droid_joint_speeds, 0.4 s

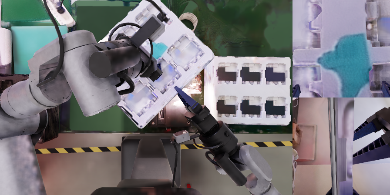R joints 18 -51 18 -141 13 -2 -135, 337 -92 294, 71 70 0, 0 0 100, 16. L joints -79 41 -38 -104 69 91 63, 445 -7 308, 37 -38 -85, -71 -70 0, 85. Camera 302 -7 821, 2 1 -100, -1 -100 -1

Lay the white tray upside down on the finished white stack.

[0.00, 0.00, 0.00, 0.00, 0.00, 0.00, 0.00, 1.00, -0.05, 0.02, 0.05, 0.00, 0.06, 0.06, -0.01, 0.17]
